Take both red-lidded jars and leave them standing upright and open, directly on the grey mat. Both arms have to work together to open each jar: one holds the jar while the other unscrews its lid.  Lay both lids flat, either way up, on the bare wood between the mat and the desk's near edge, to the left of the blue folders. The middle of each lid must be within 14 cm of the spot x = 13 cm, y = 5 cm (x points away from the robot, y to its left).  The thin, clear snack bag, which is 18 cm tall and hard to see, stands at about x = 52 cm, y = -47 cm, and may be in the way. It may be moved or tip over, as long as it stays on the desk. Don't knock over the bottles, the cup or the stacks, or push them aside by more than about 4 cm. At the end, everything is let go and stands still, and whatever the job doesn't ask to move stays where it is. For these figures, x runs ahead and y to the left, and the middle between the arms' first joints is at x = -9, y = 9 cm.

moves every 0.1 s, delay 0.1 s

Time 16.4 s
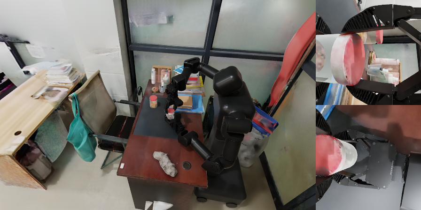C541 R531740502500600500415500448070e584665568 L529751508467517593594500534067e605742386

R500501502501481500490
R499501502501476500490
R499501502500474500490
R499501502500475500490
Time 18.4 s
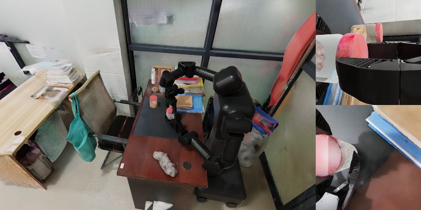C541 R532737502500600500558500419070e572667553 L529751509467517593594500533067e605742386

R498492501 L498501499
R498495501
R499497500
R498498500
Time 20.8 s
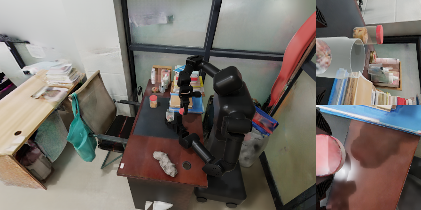C541 R561739499499600501513501401070e590663573 L532750500467518593594500533095e606739376

R524527496499510500490 L510494465
R522527497500509500490 L509495467
R522529497500508499490 L503497467
R520531497499508499490 L499498465
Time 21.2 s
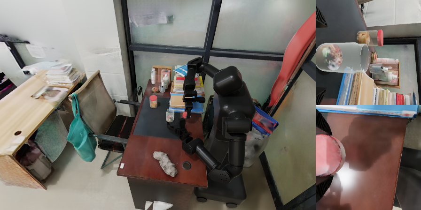C541 R568750498498600501499501400070e594670576 L535748487467518593594500533095e611734364

R521530498499508498490 L495499465
R514523499500505498490 L494500465
R506517499 L492500465e510489484
R501513499e501511499 L491502468e509490487
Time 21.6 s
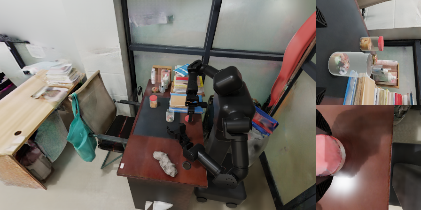C541 R573759497500600500492500400070e596676577 L533747473468517593595500533095e614730356

R501508500e502509500 L493502479
R501504499 L495502483
R499503500 L496501483
R499503500 L495502482
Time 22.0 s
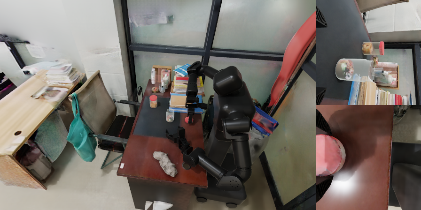C541 R573761497500600501492501400070e596678576 L531748465467518593594500533095e616727353

R500503500 L496501486
R501503499 L497501489
R501502499 L498501491
L498501492
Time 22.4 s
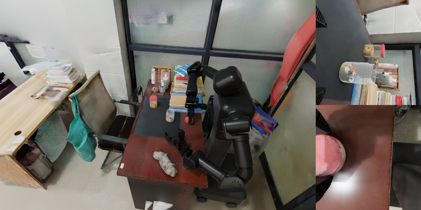C541 R573762497500600501492501400070e596678576 L530748461467518593594500533095e616725351

R500502500 L498501492
R500502500 L498501492
L497501493
L498501494
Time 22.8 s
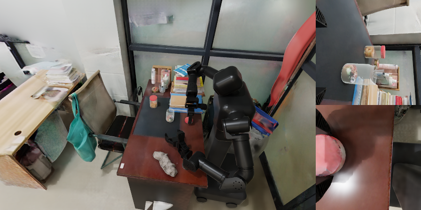C541 R573762497500600500492500400070e596679576 L529748459467518593594500533095e616724350

R500501500500500500526 L499500496
R500501500500500500526 L499501498
R500501500500500500522
R500500500500500500512
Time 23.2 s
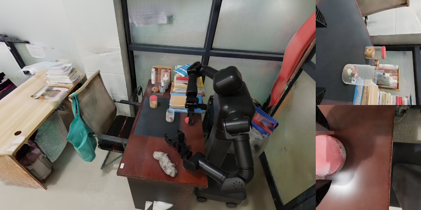C541 R573763497500600500492500400090e596679576 L529748458467518593594500533095e617724349

R500500500500500500505
hold
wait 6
R499478500
R499456501499500501500
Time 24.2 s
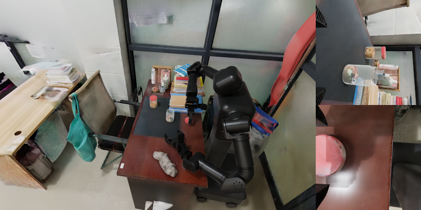C541 R574760497502600501491501400093e597677577 L529748458467518593594500533095e616724349

R485448506499505503500
R476453513500510502500
R469466517500513502500
R467478518500514502500
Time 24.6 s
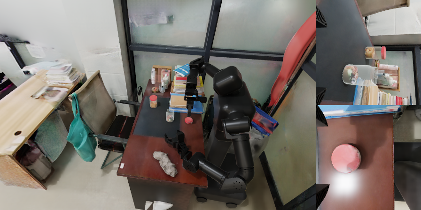C541 R566742501500600500480500402093e599670579 L529748458467518593594500533095e616724349

R475486516500513501500
R475487516500513501500
R472486518500514500500
R475488516500512500500
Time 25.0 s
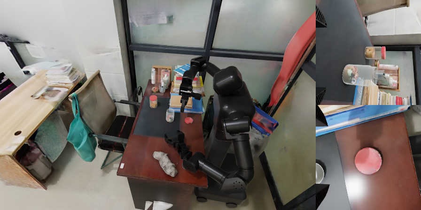C541 R556737508500600500462500408093e601667581 L529748458467518593594500533095e616724349

R475489516500512501500
R472488517500514500500
R475489515500512500500
R475490515500512501500
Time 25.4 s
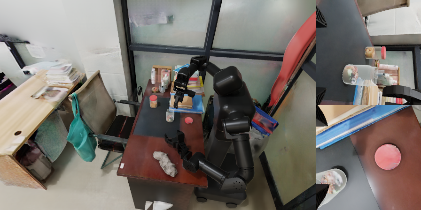C541 R545733515500600500444500417093e601666580 L529748458467518593594500533095e616724349

R473490517500514501500
R476491515500511500500
R476492514500511500500
R472492517500514500500
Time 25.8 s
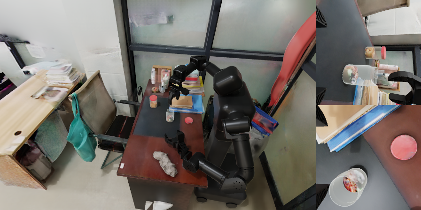C541 R536731521500600500432500426093e600665580 L529748458467518593594500533095e616724349

R476492515500512501500
R476494515500511501500
R472495517500511500500
R471495518500512500500
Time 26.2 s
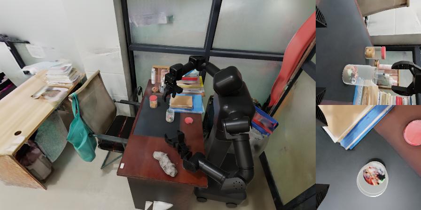C541 R526729528500600500421500439093e596665578 L529748458467518593594500533095e616724349

R470495518500511500500
R470496519500510500500
R469497520500510500500
R469498520500509500500e485494488
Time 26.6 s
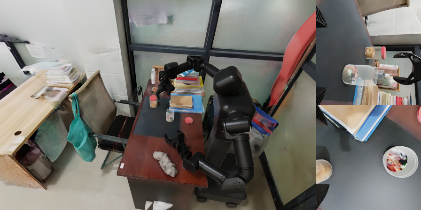C541 R513728535500600501412500452093e591664574 L529748458467518593594500533095e616724349

R470499519500508500500e484494487
R472499519500507500500
R482500512500505500500
R486501510500504500500
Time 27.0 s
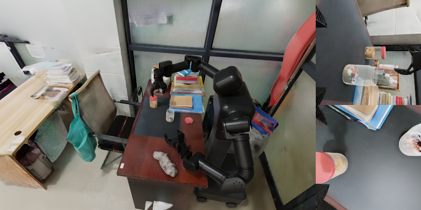C541 R503727542500600501408500460093e585663569 L529748458467518593594500533095e616724349

R486501509500503500500
R486501509
R489501507500502500500
R491501506500503500500
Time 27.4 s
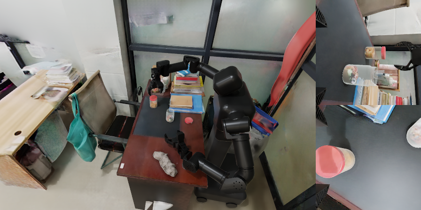C541 R498728545500600501407500463093e582663566 L529748458467518593594500533095e616724349

R493500504
R494500503e496494495
R495501503499501500500e496493495
R495499505
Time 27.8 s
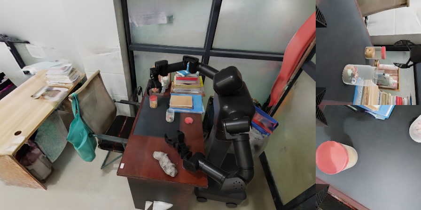C541 R495728547500600500406500465093e579663563 L529748458467518593594500533095e616724349

R495499505
R495499503500501500500
R498500501
R500500500
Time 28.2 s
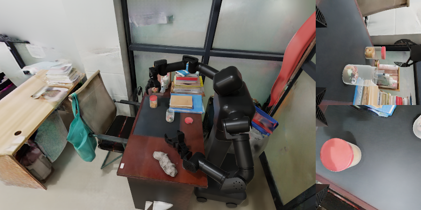C541 R493728548500600501406500466093e578662562 L529748458467518593594500533095e616724349

hold
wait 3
R501510499
R501518499
R502520499
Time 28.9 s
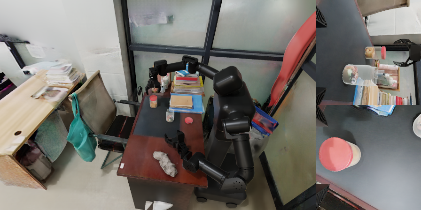C541 R493731548500600500406500466093e578663562 L529748458467518593594500533095e616724349

R502515500
R501512500
R500510501
R500508501
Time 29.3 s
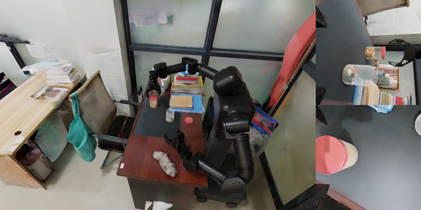C541 R494736548500600500406500466093e578665562 L529748458467518593594500533095e616724349

R500506501
R500506501
R500507501
R500507501
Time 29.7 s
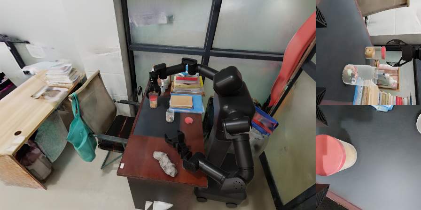C541 R494739548500600500406500466093e578666562 L529748458467518593594500533095e616724349

R500504501
R500502501500501500462
R499501501500501500462
R499500500500500500466
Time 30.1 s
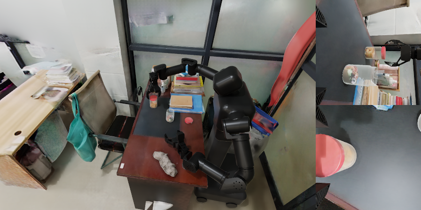C541 R494740548500600500406500467080e578667562 L529748458467518593594500533095e616724349

R499500500500500500477
R500500500500500500485
R500500500500500500485
R500500500500500500485
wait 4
R500485498
R501470495
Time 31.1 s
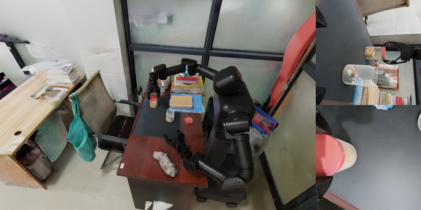C541 R495739548501600500406501467072e578666562 L529748458467518593594500533095e616724349

R498462494
R499474481
R502486469
R504492464
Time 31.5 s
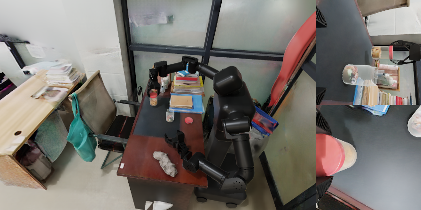C541 R495729541501600500405501468072e578662562 L529748458467518593594500533095e616724349

R504494464
R504496463
R505497462
R506497463
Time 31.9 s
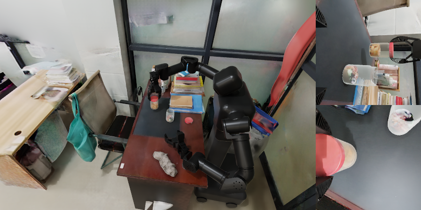C541 R497729527501600500405501468072e577661560 L529748458467518593594500533095e616724349

R507497463
R508497464
R510497464
R511497464
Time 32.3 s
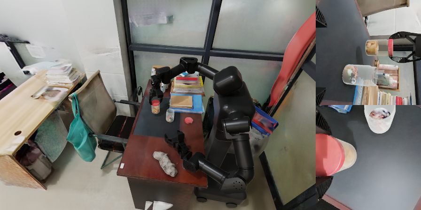C541 R500729513501600500405501468072e574660557 L529748458467518593594500533095e616724349

R512497464
R513497466
R515498466
R516498467
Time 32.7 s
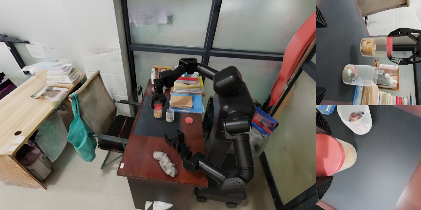C541 R506729499501600500405501468072e572659553 L529748458467518593594500533095e616724349

R517497467
R518497468
R519497468
R520498469 L497501509
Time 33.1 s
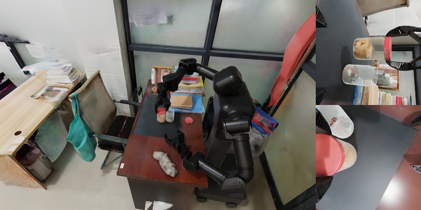C541 R513729487501600500405501468072e570658548 L529748458467518593594500533095e616724350

R521498469 L494503518
R521498470 L493503522
R517507476 L492503523
R513515482 L492503523
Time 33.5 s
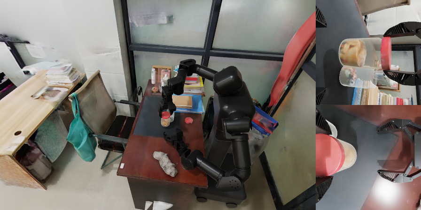C541 R521729476500600500406500467072e567659544 L526749465467518593594500533095e613728354

R511518487 L493503520
R507512491 L495502513
R503510496 L496502511
R501509499 L496503511
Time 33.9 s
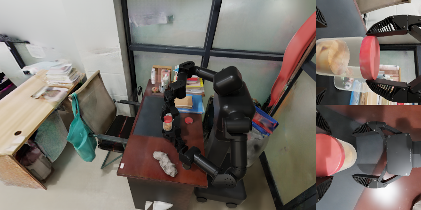C541 R524735472500600500406500467072e566662541 L524750472467518593594500533095e609731359

R501509500 L497502511
R500507499 L497502509
R499506499 L497501507
R499506499 L497502506
